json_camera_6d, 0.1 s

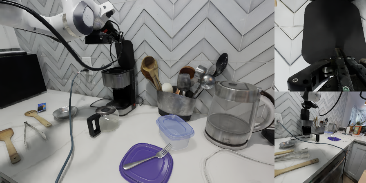R -90 -265 742, 45 25 86, -85 -17 50, 0. Camera 405, -3 -93 -36
{"arm": {"position": [-0.090, -0.265, 0.742], "rotation": [-0.272, 0.952, -0.141, -0.851, -0.170, 0.497], "gripper": 0.000}}

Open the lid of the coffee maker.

{"arm": {"position": [-0.081, -0.266, 0.753], "rotation": [-0.270, 0.953, -0.137, -0.851, -0.169, 0.497], "gripper": 0.000}}
